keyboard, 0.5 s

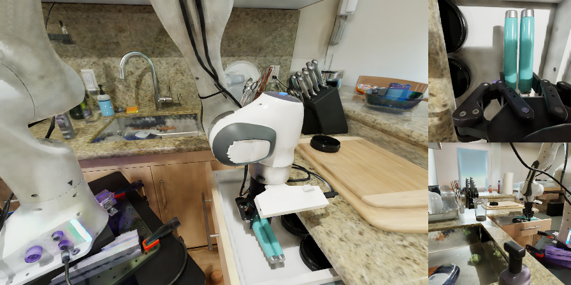R 120 415 324, -1 100 1, -98 0 -19, 48. Camera 512, 0 46 89, 100 0 0

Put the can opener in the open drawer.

> f25 s1 x40
